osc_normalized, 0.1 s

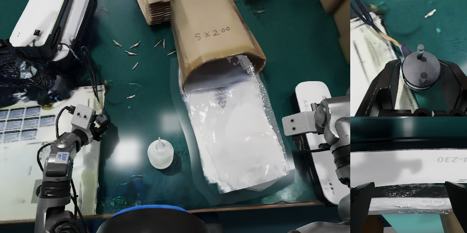R 266 -406 138, 2 -39 -92, 100 -4 4, 77. L 370 208 46, 72 -34 -60, -43 -90 0, 39. Camera 107 -12 678, 38 -2 -92, -5 -100 0

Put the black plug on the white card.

[0.000, 0.000, 0.000, 0.000, 0.000, 0.000, -0.88, -0.040, 0.028, 0.002, -0.019, 0.002, -0.066, 1.00]
